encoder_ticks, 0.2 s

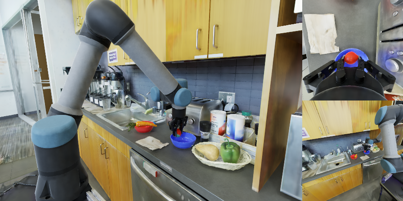R joints -194 -65 112 -140 -82 -102, 585 29 65, 8 12 -99, 100 -3 8, 40. Camera -55 -538 416, 61 77 -19, 78 -63 -2
-157,1311,3320,457,1116,884,40

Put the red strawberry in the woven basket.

-162,1272,3324,488,1116,881,0
